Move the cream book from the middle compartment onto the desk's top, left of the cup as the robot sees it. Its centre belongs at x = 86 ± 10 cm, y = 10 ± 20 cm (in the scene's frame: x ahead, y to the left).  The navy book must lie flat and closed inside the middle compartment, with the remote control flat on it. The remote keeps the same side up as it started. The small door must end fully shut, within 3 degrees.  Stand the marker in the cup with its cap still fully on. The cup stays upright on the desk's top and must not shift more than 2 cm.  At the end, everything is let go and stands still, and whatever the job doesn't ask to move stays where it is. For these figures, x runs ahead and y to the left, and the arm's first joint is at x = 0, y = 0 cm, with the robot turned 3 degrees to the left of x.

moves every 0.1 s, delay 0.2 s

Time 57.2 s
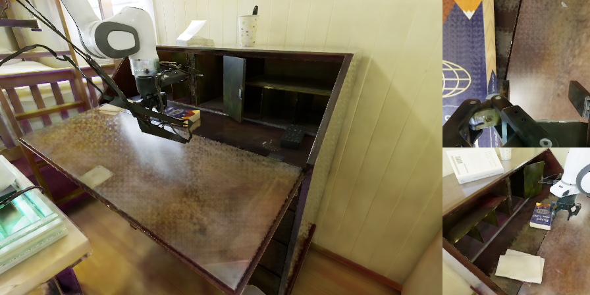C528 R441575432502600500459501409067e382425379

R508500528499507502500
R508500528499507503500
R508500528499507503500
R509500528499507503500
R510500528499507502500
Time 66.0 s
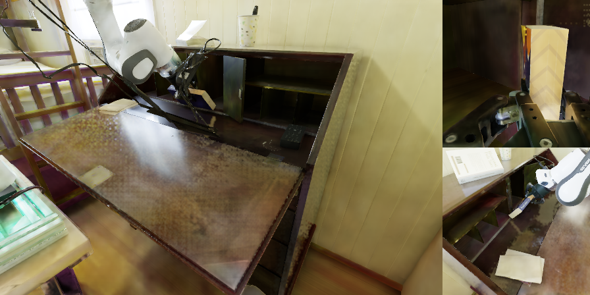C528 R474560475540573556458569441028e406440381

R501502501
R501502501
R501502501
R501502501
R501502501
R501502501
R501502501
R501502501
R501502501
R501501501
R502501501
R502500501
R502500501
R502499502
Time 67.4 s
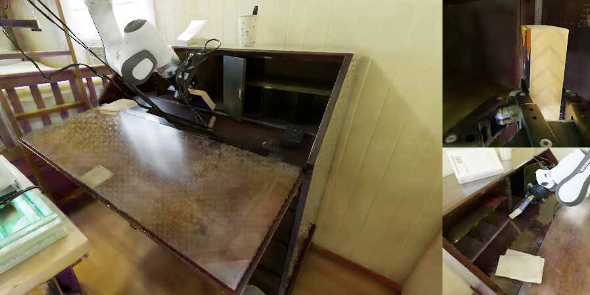C528 R474560475540573556457568441028e406440381

R501499502
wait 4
R494491498494500504490
R489481495488500508490
R484473490483502512490
R482463486481504513490
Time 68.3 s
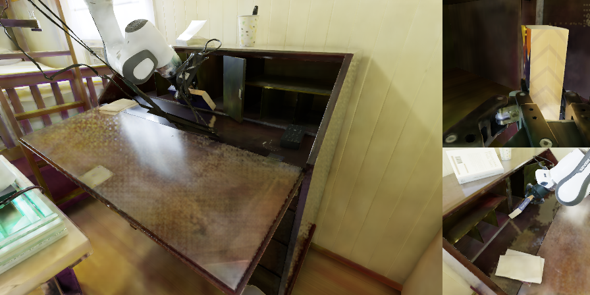C528 R474561475538574555457567439028e405439382

R480462480484509513490
R479467475487514512490
R480478468490520511490
R482488463491523510490
R483494460492525510490
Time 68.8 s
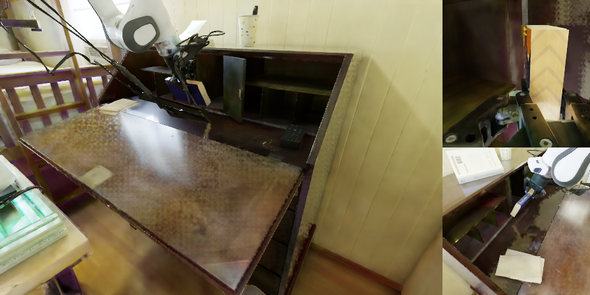C528 R470551473530588537444548433028e389430383

R482495459493525509490
R483494461494526508490
R484493463494526506490
R486494466496526503490
R488495469496526501490
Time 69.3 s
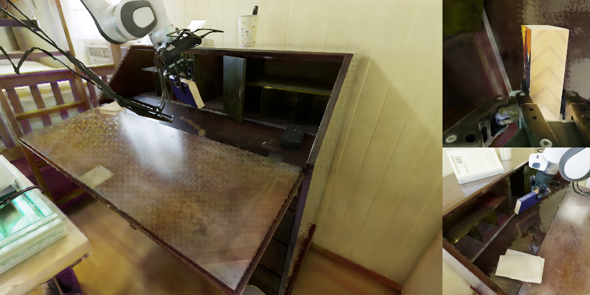C528 R467550462531593519420536452028e381426382

R491497472498526498490
R493499475498526495490
R496500477499526493490
R497501479499526492490
R500502480499526491490
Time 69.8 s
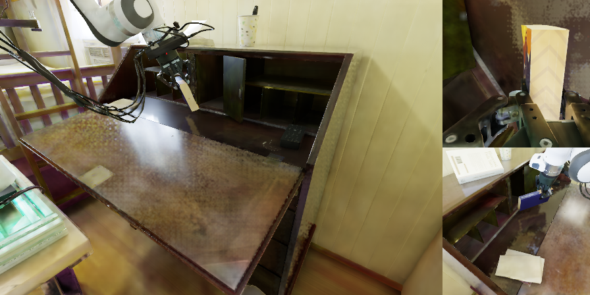C528 R466550457539592508412540475028e378425382

R502503481498526491490
R505504482498526490490
R508503484497526489490
R510502485497526488490
R511502486497526488490
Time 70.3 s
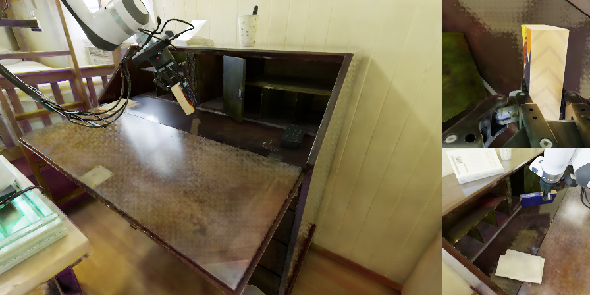C528 R465552452549587495413550502028e376425384

R512502487497525488490
R513502488497525488490
R515501493497522489490
R516501497497519490490
R518501505496515492490
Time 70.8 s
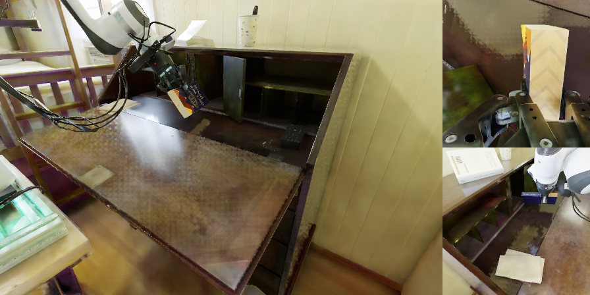C528 R467554449556580479425560527028e374429392

R519501510496512495490
R519501515496509497490
R517502517497506498490
R514502514497505499490
R512504509496504500490
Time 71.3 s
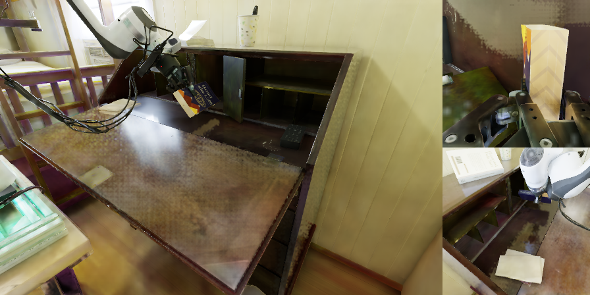C528 R474555456560575471434566536028e374435401

R510505505496504501490
R508505502496503502490
R505504498496503502490
R503504495496503503490
R501505493496503503490
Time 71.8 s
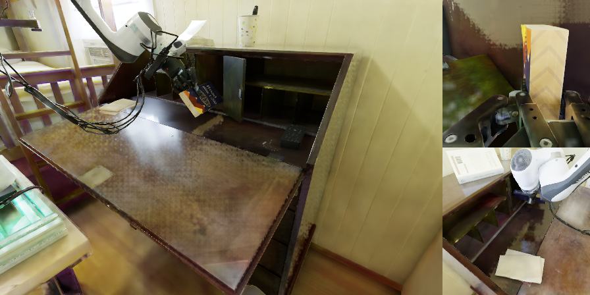C528 R477557461561574471436567537028e375440406

R501506492496502503490
R500506492496502503490
R500504492496502503490
R500502493497502503490
R500500493497502502490
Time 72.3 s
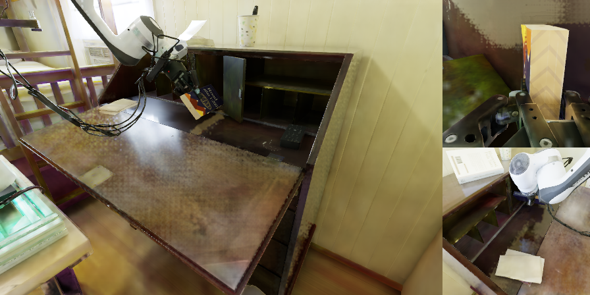C528 R478560461561574470436567537028e376442408

R500499493497502502490
R500498493497502502490
R500498493497502502490
R500498493497502502490
R500498494498501502490
R500499496
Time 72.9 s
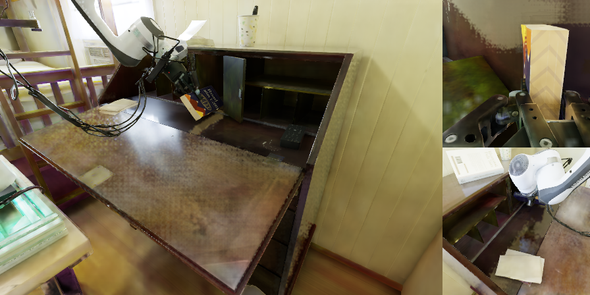C528 R478560461560574469436567537028e376443408

R499500497
R498500498
R498500498
R498500498
R498500499
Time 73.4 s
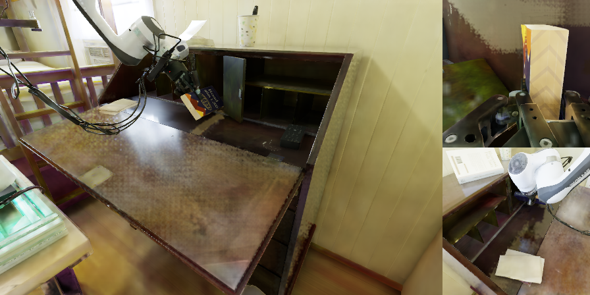C528 R478560460559574467436567536028e377443408

R498500499
R498500499
hold
hold
hold
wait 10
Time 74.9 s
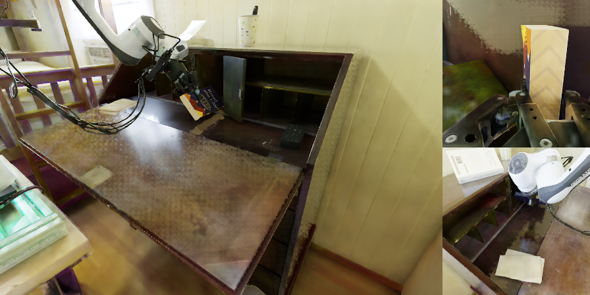C528 R478560459558574467435567536028e376442408

R499502501500500500515
R497504502500500500515
R492506505500500500519
R488506508500500500511
R485507510500501499505
R484507511
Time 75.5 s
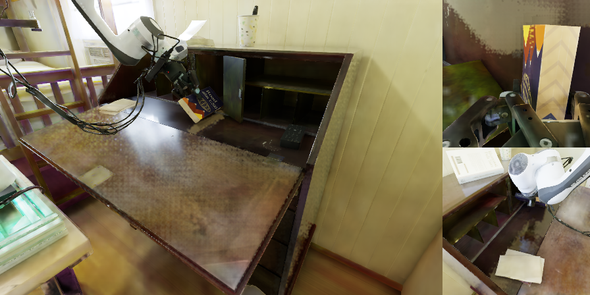C528 R476561460558575467434566536046e376442408

R485510510
R486513509500502498500
R488516508501503497500
R490518508501503497500
R492512508501503496500
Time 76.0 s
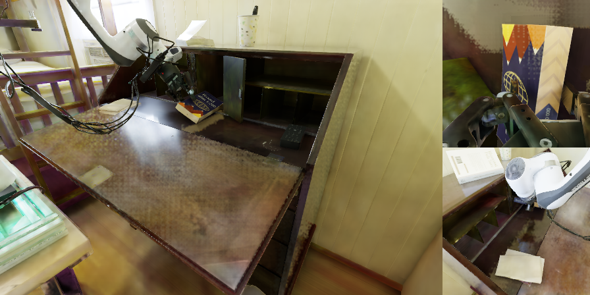C528 R469564463557576468432565534050e375443409

R492506509501503496500
R493497509501503496500
R492491510500503496500
R493484506502503497500
R494479504505503498500
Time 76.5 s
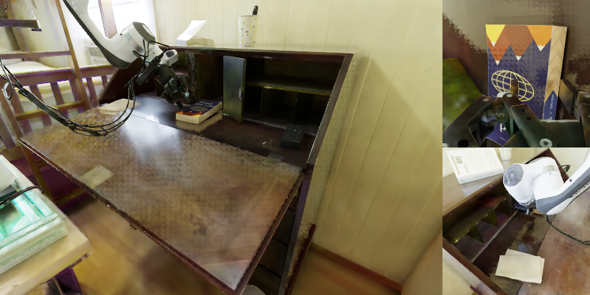C528 R464566466557576468433566534050e373442409

R499472490512505502506
R502468475517506506506
R508467463522507508510
R513467456524506509505
R519476456522504509507
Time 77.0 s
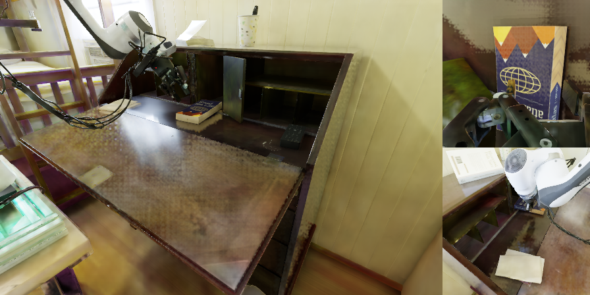C528 R464557464554579473432561541057e373437403

R522484460519502508500
R520492470515501505500
R525499475511500503500
R529504479509499502500
R536507479508499501500
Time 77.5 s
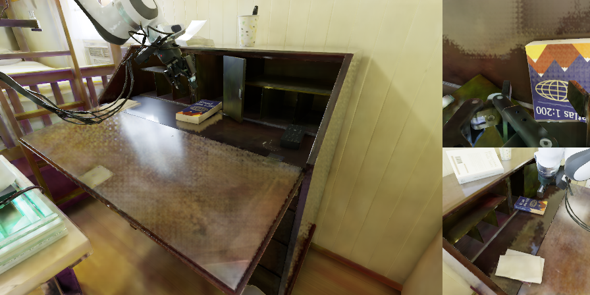C528 R473548449545589490430543557065e377426385

R530506485506499500500
R533507484506499500506
R536509485506499500506
R542511483507499500500
R536511486505499499500
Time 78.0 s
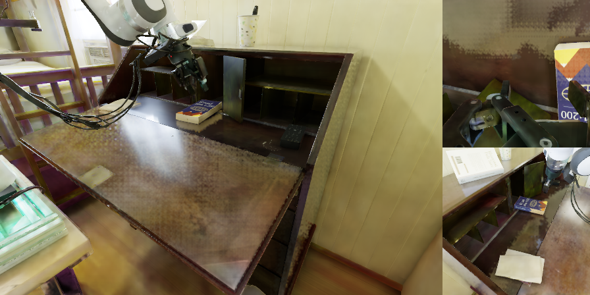C528 R483548440543590497428536560069e381425381

R539512486505499499500
R541512487505499499500
R547512485506499499500
R542511488504499499500
R544511487504499499507
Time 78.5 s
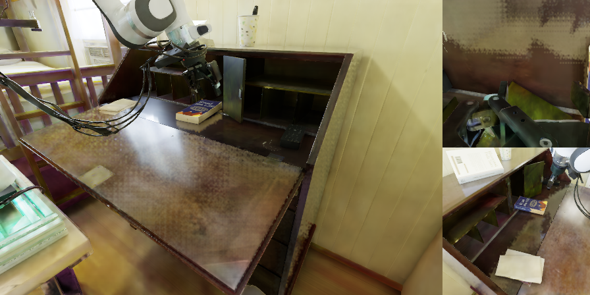C528 R493549432541591504427530561071e387427379

R546512487505499499507
R550513485505499499500
R544513488504500498500
R546514487504500498500
R547514487505500499500
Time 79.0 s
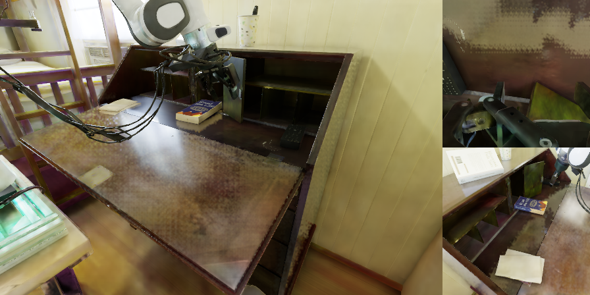C528 R506550424539591510425525562078e394429376

R551514484506500499500
R545514487505500499500
R546515485505500499506
R547516485505500500506
R551516483506500500500
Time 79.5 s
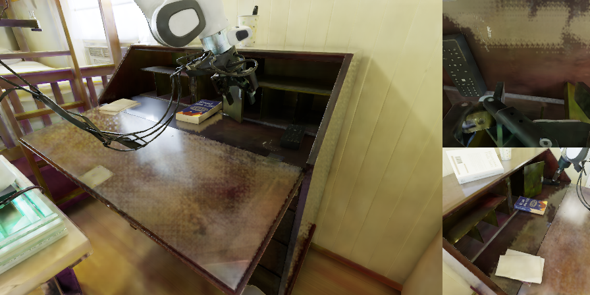C528 R518551417539591516425522562079e403433371

R543516486505500501500
R544517484505500501500
R545517484505500502500
R547517483506500502500
R542517486505500502500
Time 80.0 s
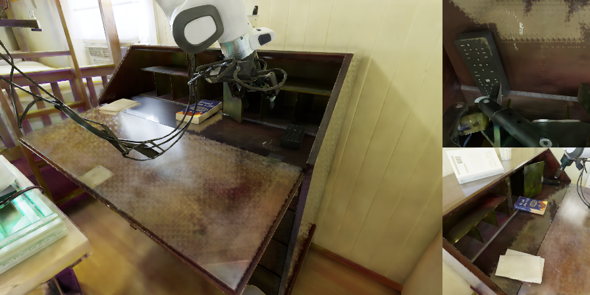C528 R531552410539589521424519562084e411438366

R540518487505501501506
R536518490505501501506
R532517492504501502500
R529517493504500502500
R526516493503500501500
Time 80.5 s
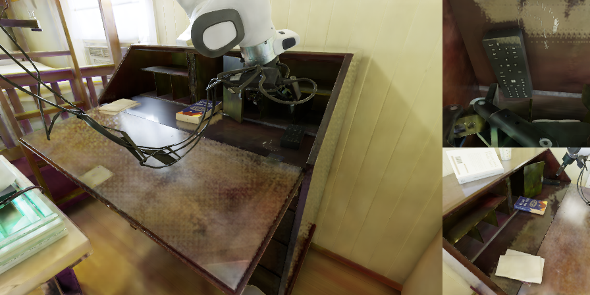C528 R543554403538589526423514563090e418444360

R523515495503501501500
R520516495503501501500
R518515496503501502500
R518515496503501502500
R518515495
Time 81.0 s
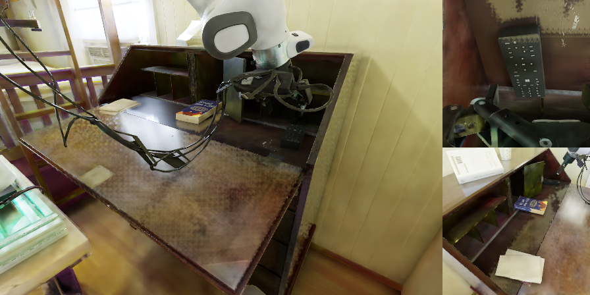C528 R548554401538588529423513562090e421448358

R516515496
R513516497
R510516499
R509515500
R508514500
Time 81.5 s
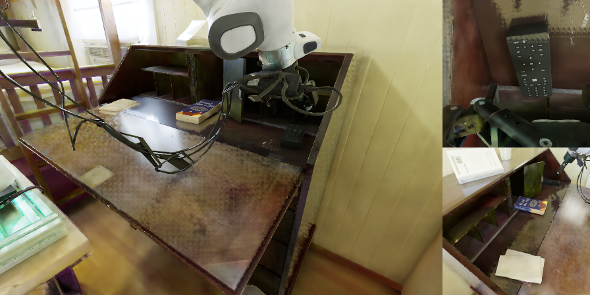C528 R550554399537588530423512563090e423450357

R508514499
R507513499
R506510499
R504505499
R502500499
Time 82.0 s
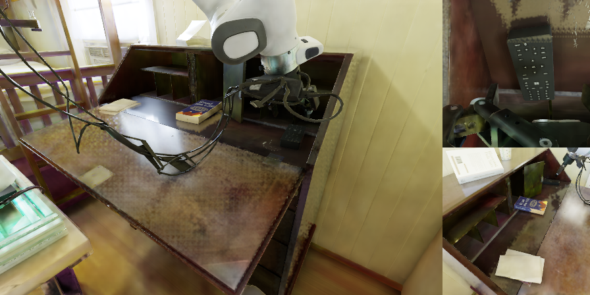C528 R552557399537588530423510563090e425452357

R500498499
R499497500
R498498499
R497499499
R497499499
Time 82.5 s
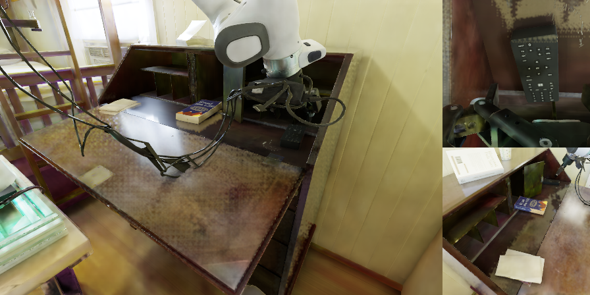C528 R553558399537588531423510564090e426454357

R497499499
R497499499
R497499499
R497499499
R497499499
R497499499
R497499499
R497499499
R498500499
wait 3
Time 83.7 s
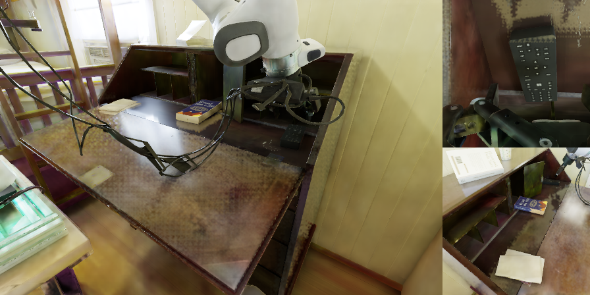C528 R552558399537588530423510563090e425454357

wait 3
R504507507500496499500
R507514513500492499500
R510521518500491500500
R514525521501491500500
R518527520502493499500
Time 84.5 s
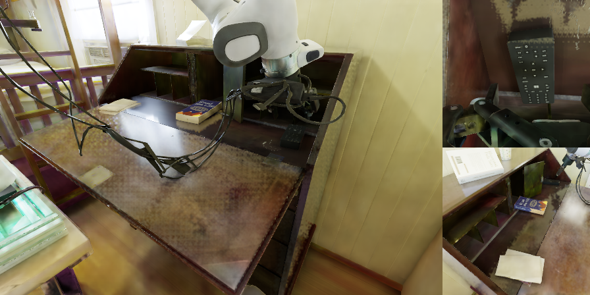C528 R551559400535588531421511560090e426454357

R521526518502494499500
R521525514502497499500
R521522512
R519518509
R518515508
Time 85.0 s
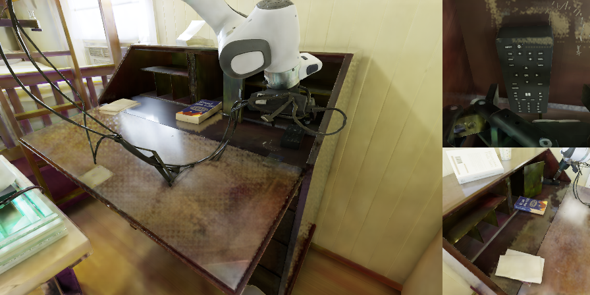C528 R553567405532589533417510554090e429461359

R516514507
R516513506
R515514506
R514512504
R514510503
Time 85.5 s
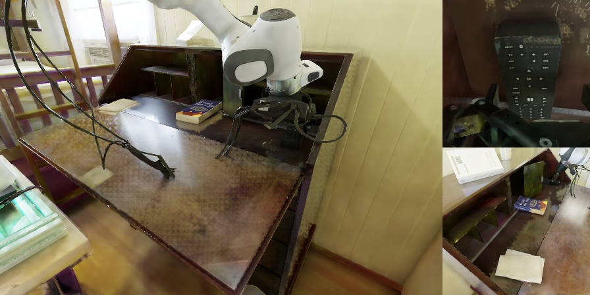C528 R555571407532588534416510554090e431465360

R513507501
R513506500
R513505499
R512506499500499499460
R511506499500499499460
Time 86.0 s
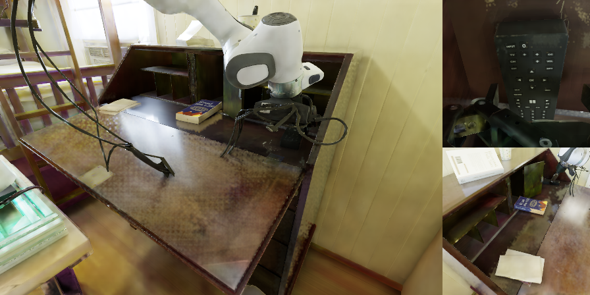C528 R556572408532588535416510554090e432467360

R511506499500500499460
R510506499500500499460
R510507499500500499460
R508507500500500499460
R508507500500500499460
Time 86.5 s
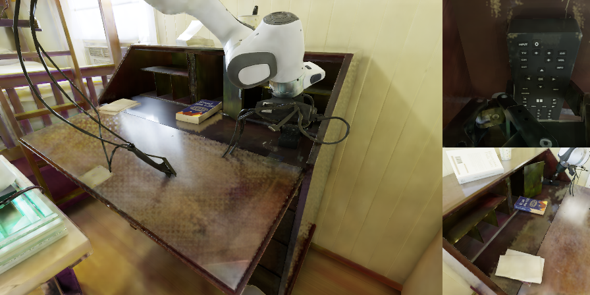C528 R557572408532588535416510553058e432468360

R508507500500500499460
R508507500
R508507500
R508507500
R508507500
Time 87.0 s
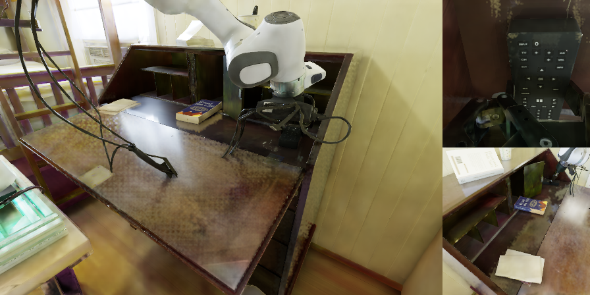C528 R557572408532588534416510553058e432468360

R508507500
R508507500
R508507500
R508507500
R508507500
R508507500
R508507500
R508507500
R500494498
R491482495
R477478495502502500490
R462475495502502501490
R456476496502503501490
R448479498502503502490
R443482499503503502490
R440485499503504502490
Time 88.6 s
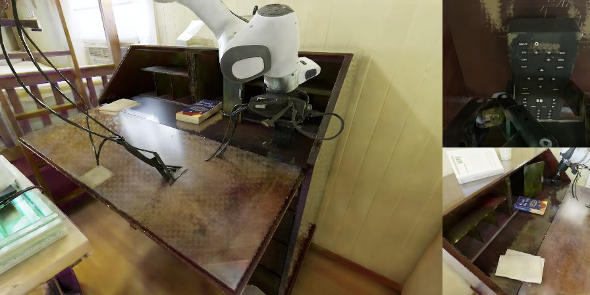C528 R551568407531589535416508553058e429461358

R452487497502503501490
R451487497501503501490
R450486498501503501490
R445485500502503501490
R456486499
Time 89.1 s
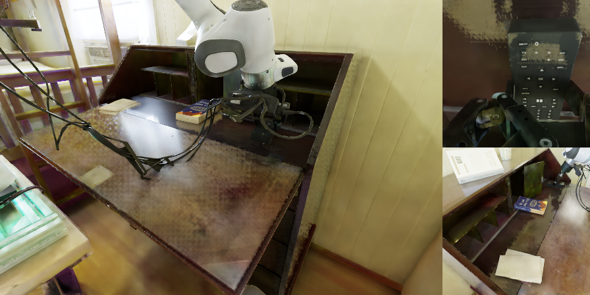C528 R535567408528589537417503556058e423450355

R456485501
R455485503
R450485507501502499490
R448484512
R448483514
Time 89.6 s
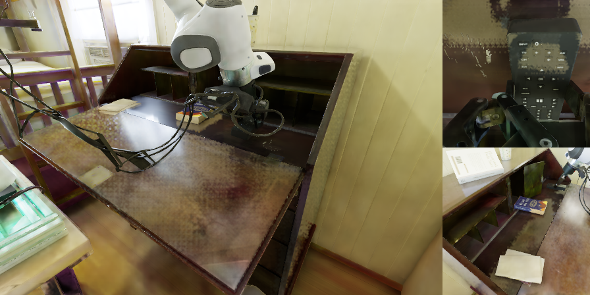C528 R521565412526589538418499557058e416442355

R449483515
R462485508499502498490
R464486510499502498490
R465486513499502498490
R463486518499502497490
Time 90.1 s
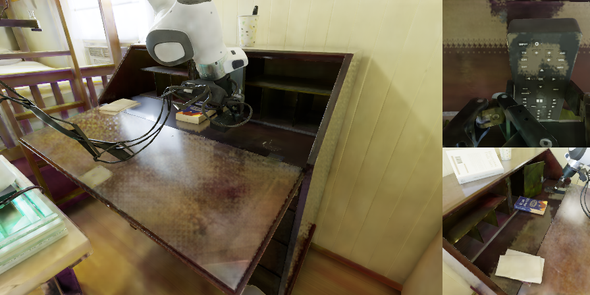C528 R504562420524588540417498556058e409435357

R461485525499502497490
R461485528500502497490
R465485526500502497490
R468486527500501497490
R470486528500501497490
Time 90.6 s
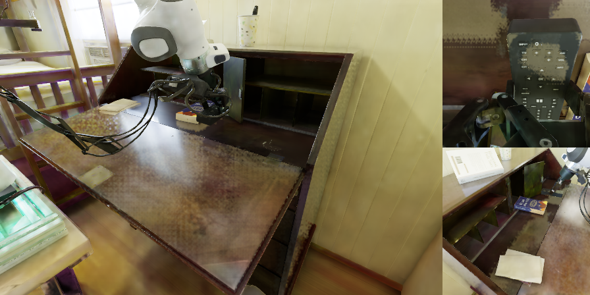C528 R493560431524588541415498553058e404432360

R474487525500501498490
R475488528501501497490
R475488530501500497490
R478489526501501497490
R481490529501501497490
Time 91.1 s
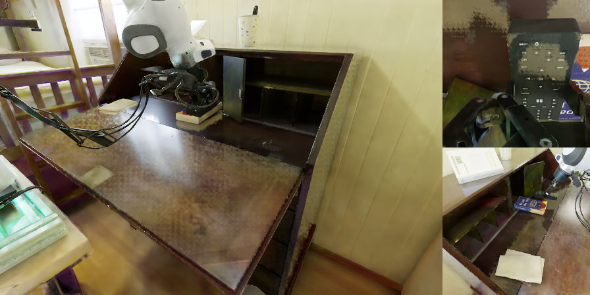C528 R483558444523587543413498550058e401430365

R485491532501501497490
R494494534500501497490
R504496535500502497490
R509497525501502498490
R514501522501503498490
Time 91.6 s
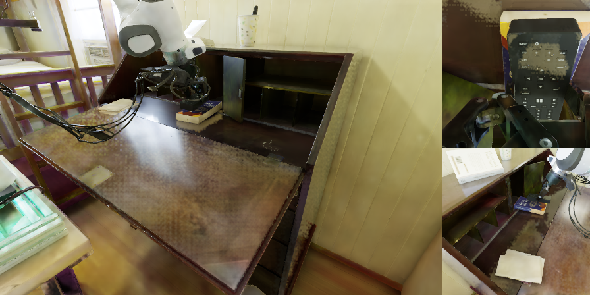C528 R476557457522587544411499546058e400431370

R517504519501503499490
R518505518501503499490
R514508517
R511509514
R509509511
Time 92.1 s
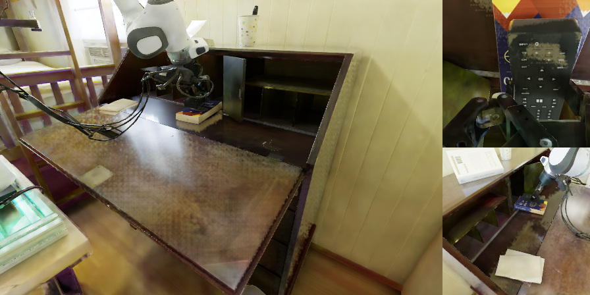C528 R479558465523587544411500546058e401434376

R508505508
R508504506501503499490
R507504505501503499490
R506505504501503499490
R506506504501503499490
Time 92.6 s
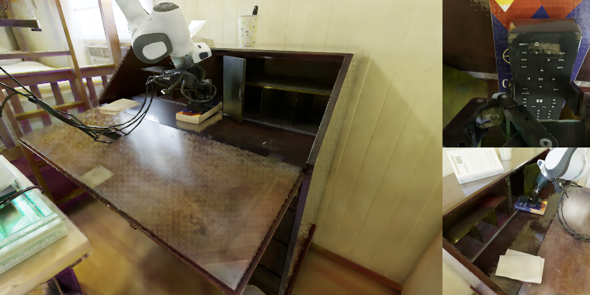C528 R480562468522587544411499546058e404437378

R506504503501503498490
R506501503501503498490
R505501503501503498490
R505501502501503498490
R505501502501503498490
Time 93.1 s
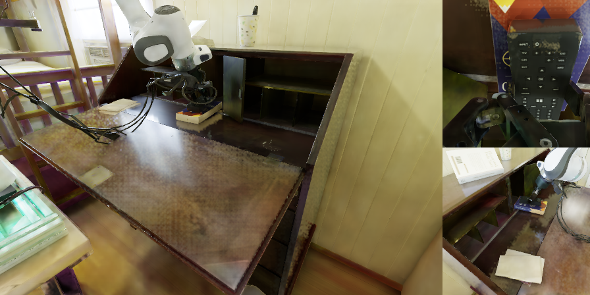C528 R481563468522587544411499546058e405438379

R505501502501503498490
R504501502
R503501501
hold
hold
hold
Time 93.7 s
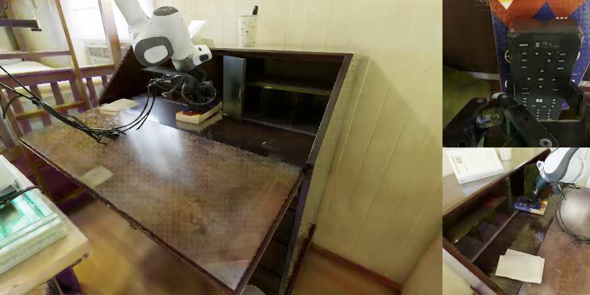C528 R482563468525586544412500548058e405438379

hold
hold
R500501500500500501521
R500501500500500501521
R499500500500500501521
R499499500500500500514
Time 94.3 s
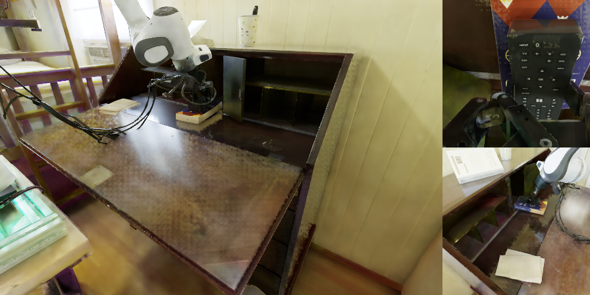C528 R482563469525586544413500549062e405438379

R495486492
R490474484
R482476471499499501500
R473481459497499501500
R470489457496498502500
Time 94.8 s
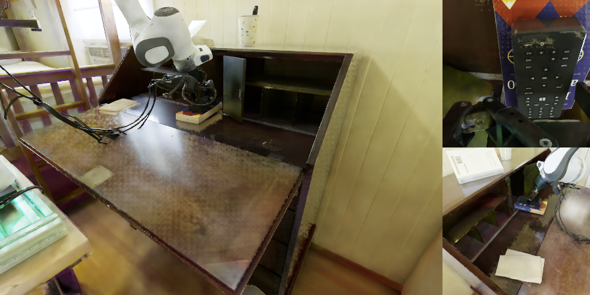C528 R483562468525586545413500549079e405438379

R465496454496497502500
R463499453496497502500
R465500454496497501500
R466501451495497501500
R466502450495497500500
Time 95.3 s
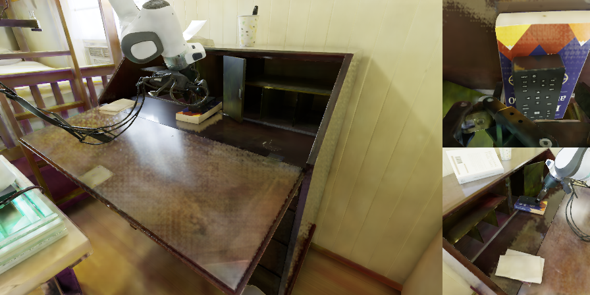C528 R475561456523587543413498550079e402432371

R469502455495497499500
R473510460496498499480
R477517465496498498480
R482521475497498498479
R488523484498498498489
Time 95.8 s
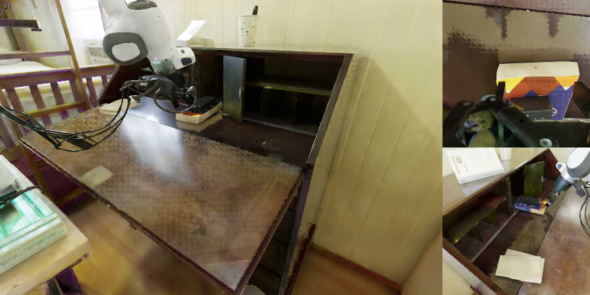C528 R467565442520590540413498549065e399429365

R495520497
R500516506
R506511514
R510506521500498498500
R514502526502500497500
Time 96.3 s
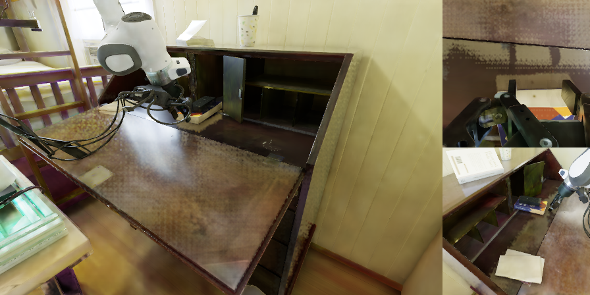C528 R465572440520590539413499549054e403432365

R515501530503502497500
R517500532504505497500
R518500535505506496500
R518499537505506496500
R518499538506507496500
